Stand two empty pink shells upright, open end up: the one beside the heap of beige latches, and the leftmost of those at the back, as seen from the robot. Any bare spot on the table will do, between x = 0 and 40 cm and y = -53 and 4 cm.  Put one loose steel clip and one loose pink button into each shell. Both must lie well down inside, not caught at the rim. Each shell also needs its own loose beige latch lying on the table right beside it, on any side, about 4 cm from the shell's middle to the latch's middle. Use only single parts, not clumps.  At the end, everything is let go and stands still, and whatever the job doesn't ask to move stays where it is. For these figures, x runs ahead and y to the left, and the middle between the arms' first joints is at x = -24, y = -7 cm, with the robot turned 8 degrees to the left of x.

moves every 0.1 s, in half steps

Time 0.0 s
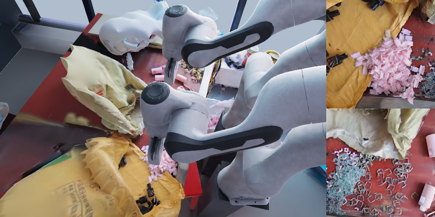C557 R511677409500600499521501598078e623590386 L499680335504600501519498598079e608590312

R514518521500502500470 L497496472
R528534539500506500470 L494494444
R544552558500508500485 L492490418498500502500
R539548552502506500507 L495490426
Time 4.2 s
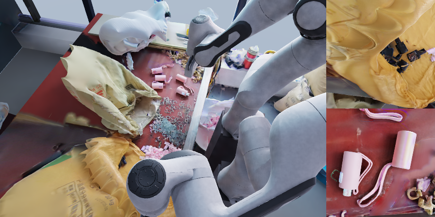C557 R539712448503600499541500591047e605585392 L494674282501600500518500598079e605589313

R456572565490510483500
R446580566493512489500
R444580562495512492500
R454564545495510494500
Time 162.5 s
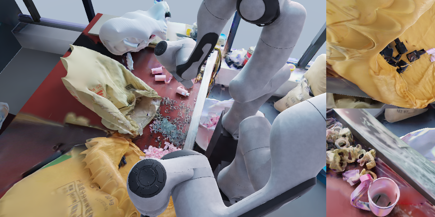C557 R530727449544587520542499409011e573588409 L494674283500600500518500598078e605589313

R510490495
R507496493
R504502496
R500504498
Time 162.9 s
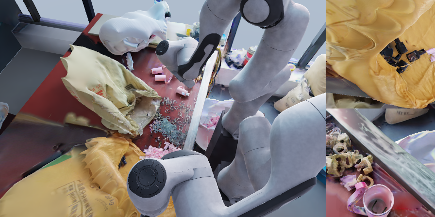C557 R531726449544587521543500410011e574587406 L494674283500600500518500598078e605589313

R496506500
R494504503
R494504501
R494504501
R494504501
R494504501
R494504501
R494504501
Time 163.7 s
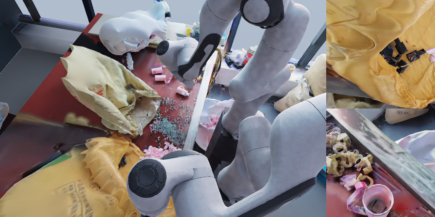C557 R531726449544587521543500410011e574587406 L494674283500600500518500598078e605589313

R496504500
R496504500
R498504502
hold
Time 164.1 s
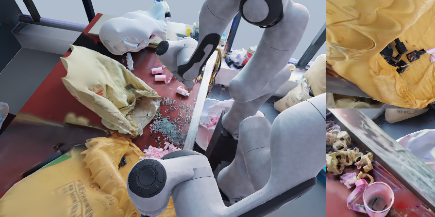C557 R531727448544588520543500410011e574587407 L494674283500600500518500598078e605589313

hold
hold
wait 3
R517500508
R532502515
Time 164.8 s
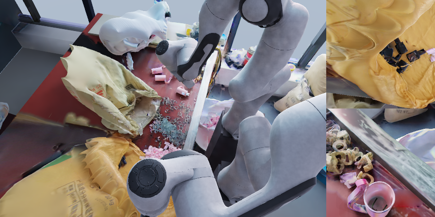C557 R531727449544588520542499409011e574587407 L494674283500600500518500598078e605589313

R542504520
R538504516
R535508511
R529510507
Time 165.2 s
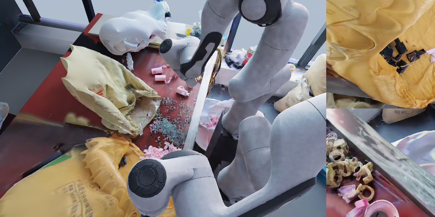C557 R535728452544588519540499409011e574587408 L494674283500600500518500598078e605589313

R524510504
R518514502
R514518501
R512520501
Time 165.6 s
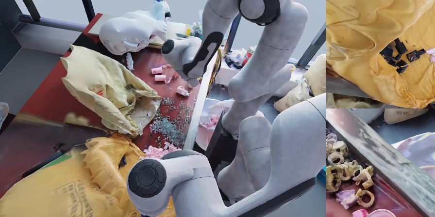C557 R537729452544588520542499409011e574588409 L494674283500600500518500598078e605589313

R510522499
R508522499
R506516497
R504510500
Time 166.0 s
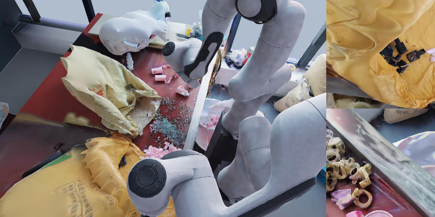C557 R538732452544588519542499409011e573588412 L494674283500600500518500598078e605589313

R502504502
R502502504
R502502504
hold
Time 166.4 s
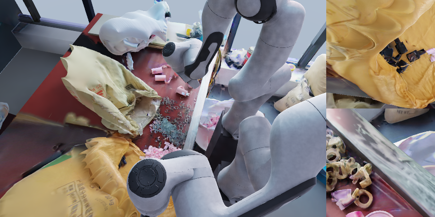C557 R538732452544588520543499410011e573589412 L494674283500600500518500598078e605589313

hold
hold
hold
hold
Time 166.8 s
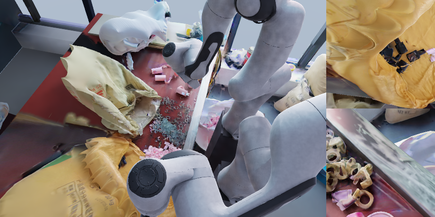C557 R538733452544588520543500410011e573589413 L494674283500600500518500598078e605589313

hold
R502498498500500500529
R502498498500500500529
R502498498500500500520
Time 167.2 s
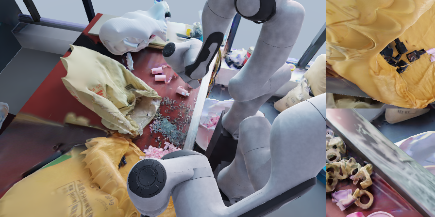C557 R538733452544588520543500410041e573589413 L494674283500600500518500598078e605589313

hold
hold
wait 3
R498478502502502502500
R496460504505504506500
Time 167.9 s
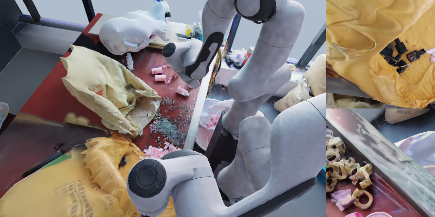C557 R538733452544588520543500410038e573589413 L494674283500600500518500598078e605589313

R489448509514512517500
R483442512520516524500
R481442514527520531500
R481444514530526535500
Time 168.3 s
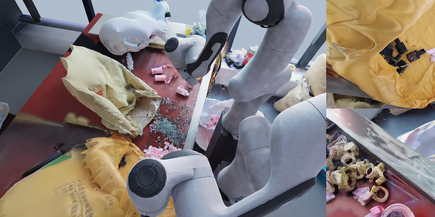C557 R534726455534590526534513407038e577586405 L494674283500600500518500598078e605589313

R481444516528528537500
R480444520526528540500
R478442524520530540500
R477438528516532541500
